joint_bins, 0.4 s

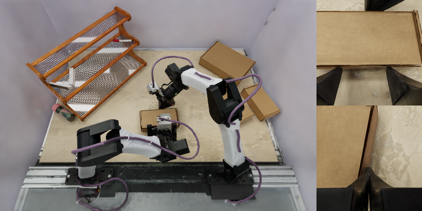R joints 29 129 97 -55 -49 -71, 320 -2 42, -34 68 -65, 94 29 -19, 0. L joints -78 110 59 -24 -64 -73, 209 -5 37, 89 8 -44, 9 -100 -1, 76. Camera -114 13 861, 48 -1 -88, 0 -100 1

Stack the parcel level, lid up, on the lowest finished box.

128 127 125 131 128 128 0 128 128 127 130 128 129 223
